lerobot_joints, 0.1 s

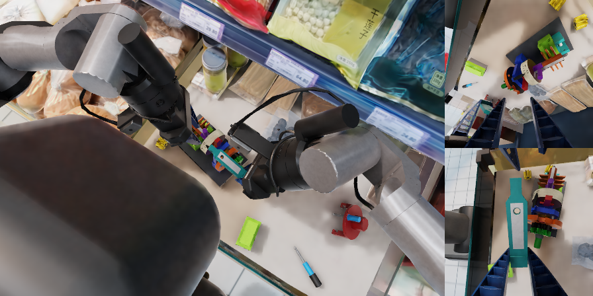R joints -71 -65 70 -113 -102 59 -121, 292 -50 177, -16 48 -87, 99 4 -16, 24. L joints -48 54 -33 -131 75 90 -113, 309 77 214, 9 -34 -94, 77 62 -15, 36. Camera 112 -112 886, 28 18 -94, 54 -84 0
{"right_j1.pos": -71.1, "right_j2.pos": -64.8, "right_j3.pos": 69.6, "right_j4.pos": -113.1, "right_j5.pos": -101.8, "right_j6.pos": 58.8, "right_j7.pos": -120.8, "right_grip.pos": 24, "left_j1.pos": -47.7, "left_j2.pos": 53.6, "left_j3.pos": -32.7, "left_j4.pos": -130.5, "left_j5.pos": 75.2, "left_j6.pos": 89.7, "left_j7.pos": -113.3, "left_grip.pos": 36}

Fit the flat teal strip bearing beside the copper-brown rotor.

{"right_j1.pos": -71.0, "right_j2.pos": -64.8, "right_j3.pos": 69.6, "right_j4.pos": -113.1, "right_j5.pos": -101.8, "right_j6.pos": 58.8, "right_j7.pos": -120.8, "right_grip.pos": 0, "left_j1.pos": -48.3, "left_j2.pos": 53.9, "left_j3.pos": -29.3, "left_j4.pos": -125.9, "left_j5.pos": 84.7, "left_j6.pos": 86.4, "left_j7.pos": -93.4, "left_grip.pos": 36}
